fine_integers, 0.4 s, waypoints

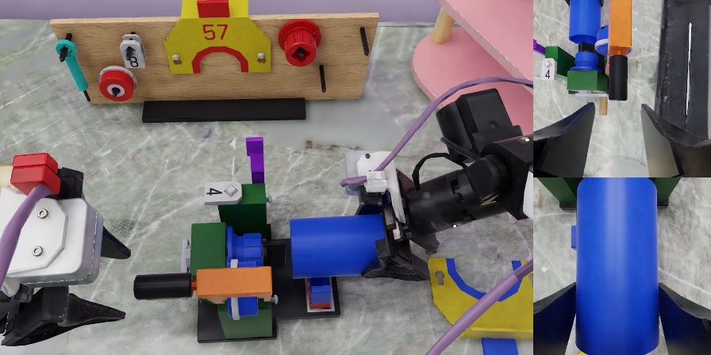R 264 -128 110, -2 78 -63, 100 4 1, 76. L 142 118 310, 9 -81 -57, -99 -5 -9, 49. Camera 5 -10 706, 51 1 -86, 1 -100 -1
26438,-12806,10997,-16513,-17239,-7989,7573,14180,11801,31008,16744,-16753,9670,4866

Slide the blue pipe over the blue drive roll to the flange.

26204,-11029,11514,-16736,-17178,-7978,6386,14158,11806,31013,16743,-16749,9668,4818
